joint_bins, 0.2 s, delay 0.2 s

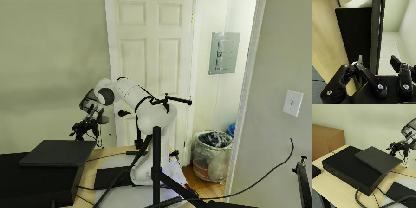R joints 135 62 -13 -75 68 67 -55, 292 510 11, -93 34 -12, -11 5 99, 63. Camera -817 159 643, 92 -16 -35, -17 -98 0

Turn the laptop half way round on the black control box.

129 127 128 125 129 129 127 194
